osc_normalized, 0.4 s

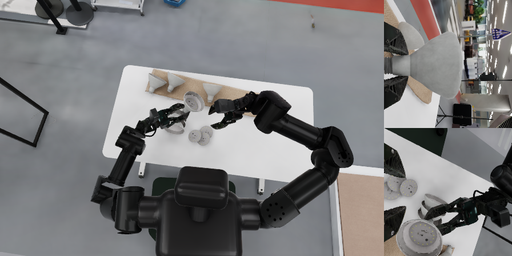R 396 -58 321, 1 56 -83, 97 18 13, 47. L 498 54 188, 48 -86 -16, -88 -48 -3, 32. Camera 13 33 1354, 31 -1 -95, 2 -100 1

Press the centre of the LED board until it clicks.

[-0.105, -0.321, -0.182, 0.507, -0.270, -0.108, -0.16, 0.624, 0.060, -0.197, 0.422, 0.272, 0.058, 1.00]
